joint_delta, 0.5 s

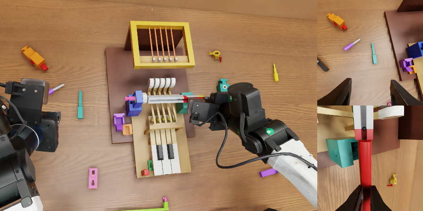R joints 23 84 55 -26 5 -70, 359 -117 144, 58 15 -80, 81 -2 58, 11. L joints 24 68 68 -59 25 21, 293 298 253, 60 -20 -77, -14 -98 15, 44. Camera 140 206 860, 27 -23 -93, -6 -97 23

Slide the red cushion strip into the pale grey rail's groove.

R527509512494515523489 L500500500500500500501
